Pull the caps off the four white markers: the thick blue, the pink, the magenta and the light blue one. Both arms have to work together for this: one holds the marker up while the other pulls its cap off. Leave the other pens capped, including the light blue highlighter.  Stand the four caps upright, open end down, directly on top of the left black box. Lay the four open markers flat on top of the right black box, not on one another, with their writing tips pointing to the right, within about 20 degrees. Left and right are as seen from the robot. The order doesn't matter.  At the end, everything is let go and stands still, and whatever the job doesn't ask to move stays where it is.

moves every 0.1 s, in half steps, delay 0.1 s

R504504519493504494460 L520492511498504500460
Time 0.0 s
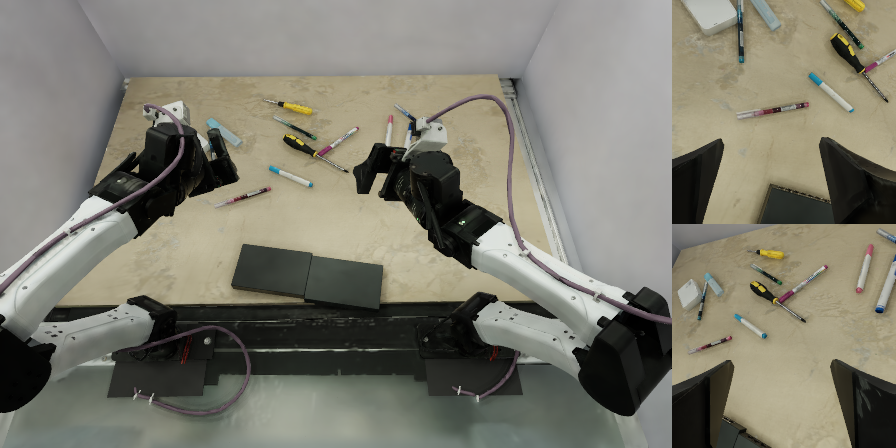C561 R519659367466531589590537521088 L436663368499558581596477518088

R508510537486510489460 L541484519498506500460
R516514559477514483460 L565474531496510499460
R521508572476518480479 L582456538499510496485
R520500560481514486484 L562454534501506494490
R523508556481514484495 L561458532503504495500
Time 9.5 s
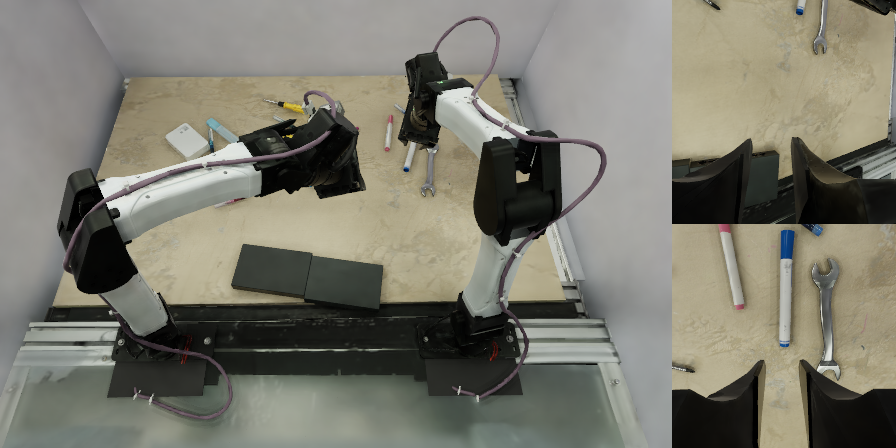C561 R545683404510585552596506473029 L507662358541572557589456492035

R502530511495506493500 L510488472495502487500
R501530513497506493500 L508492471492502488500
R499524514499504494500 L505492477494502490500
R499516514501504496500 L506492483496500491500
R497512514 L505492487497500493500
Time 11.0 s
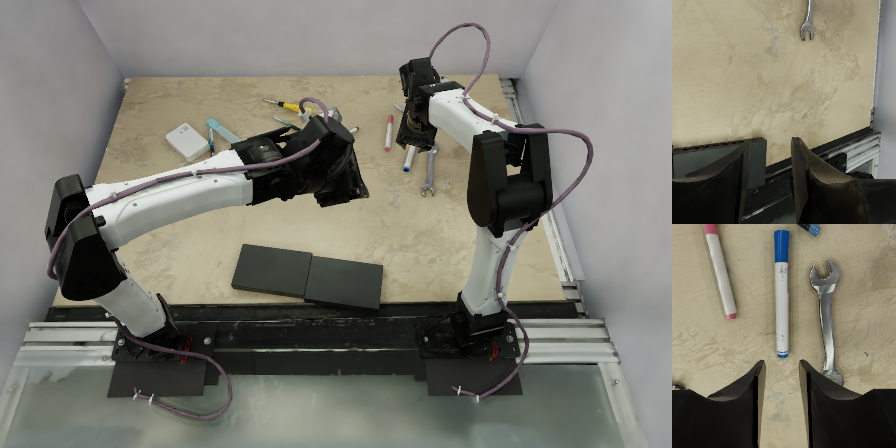C561 R545688406514585550595502470029 L509660353546571554586449494035

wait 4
R500522500
R502542502496498499500
R501562504
R502582500490498498500
R505586497488498497500
R506576499492498498500
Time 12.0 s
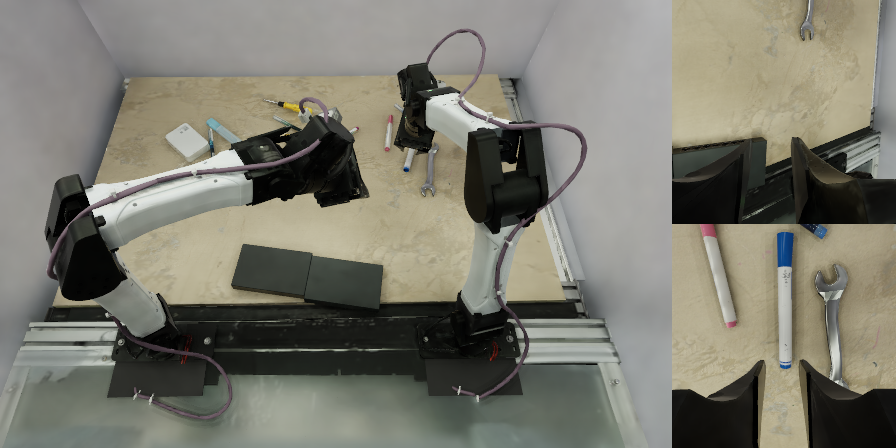C561 R545694408514585550595502470029 L509660353546571554586449494035

R506560499
R508550500
R508542500
R507540497
R508536493494496499500
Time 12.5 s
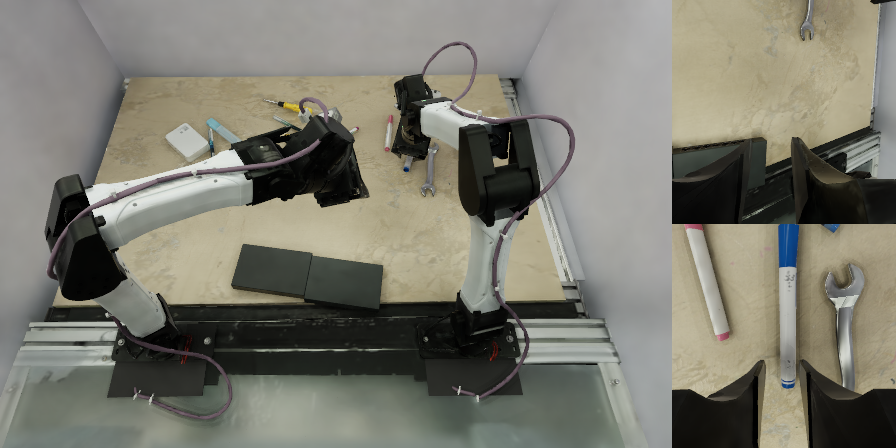C561 R544701409514585550595502470029 L509660353546571554586449494035

R506534491494496499500
R508530490492496498500
R507528487492496498500
R507526485492496498500
R507524485492496498500
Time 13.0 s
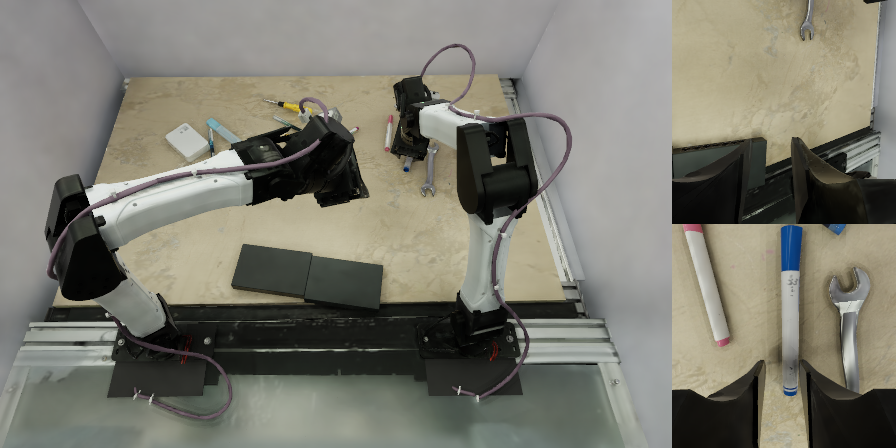C561 R544702410514585550595502470029 L509660353546571554586449494035

R507524485492496498500
R507522487494498501500
R506518491494498501471
R505508495498500502471
R502500500500500502483
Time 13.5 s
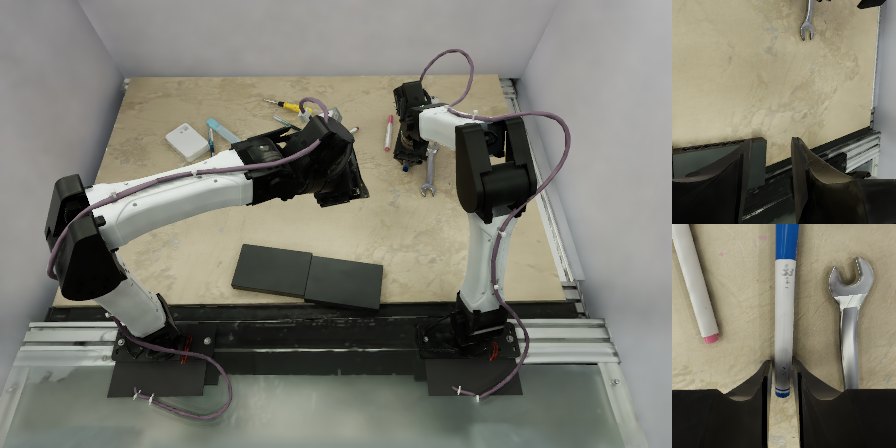C561 R545705408514586548596500471016 L509660353546571554586449494035

R500500500500500500487
R500500498500500500487
R500500498500500500487
R500478500
R500456500
R499428494501500504490
R500400490503498507490
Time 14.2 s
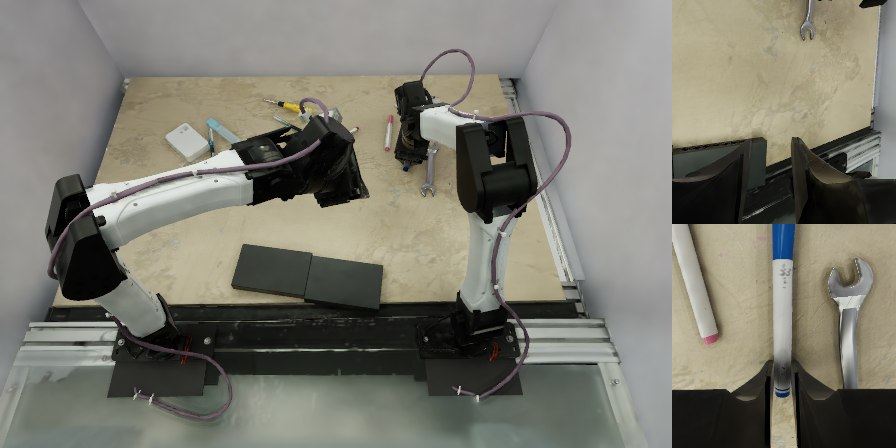C561 R545705408514587547596500472014 L509661353546571553586449494035

R500390490507498508490
R499372477515496516490
R496368464520494523490
R495374446523492527490
R496408452514492519490
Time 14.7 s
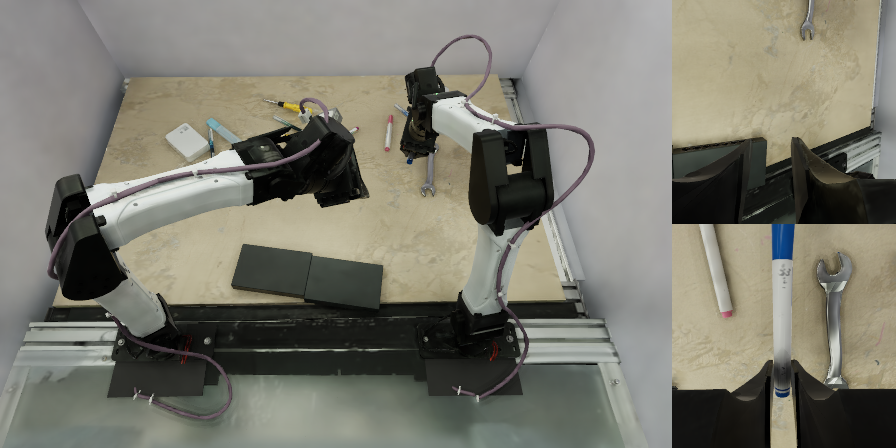C561 R546689403505586551596510473014 L509661353546571553586449494035

R491426447516490522490
R488438442517486526490
R489444430517486526490
R486428432526484530490
R478418440536482532490
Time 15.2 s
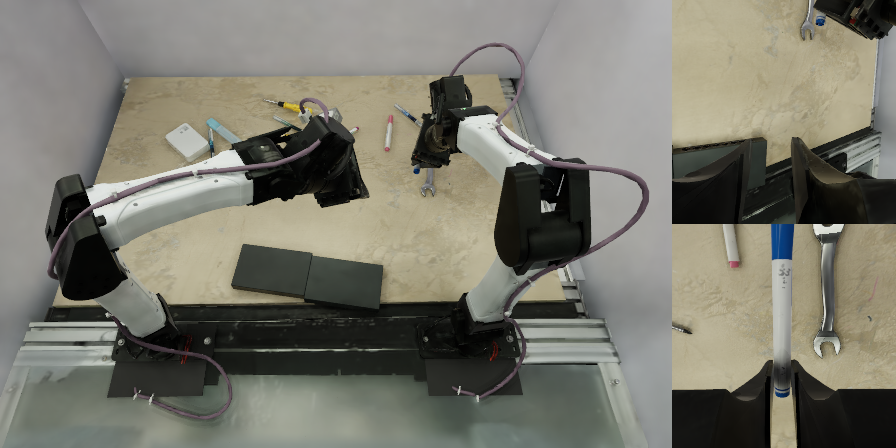C561 R546682389491583555595524478014 L509661353546571553586449494035

R477432444534482530490
R474444439534480530490 L502500498
R472448439536478530490 L506500499502502500500
R472458441533478528490 L506500499
R470460438535476526490 L520498502503506497500
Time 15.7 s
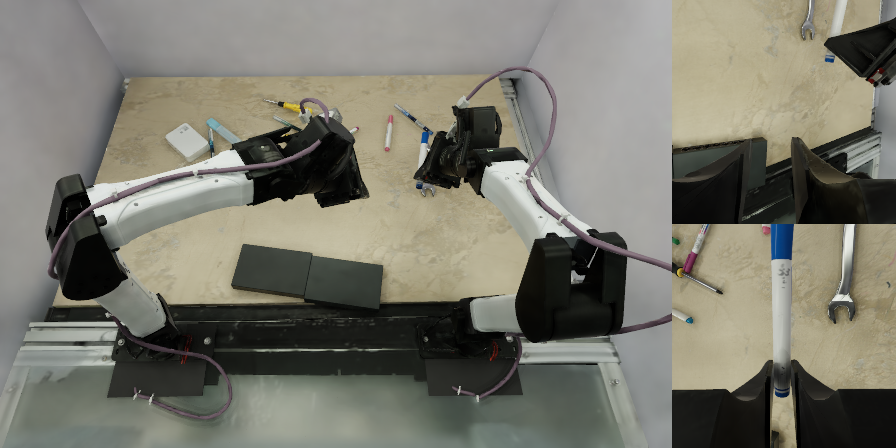C561 R544678373473572564590543491014 L509661353546571553586449494035

R466462439539474527490 L532496503506510493500
R468472442536474524490 L538494502508512492500
R467478437538472523490 L553490501511518488500
R465478443538472521490 L562486499511520486500
R468484448535474518490 L559486501511520486500
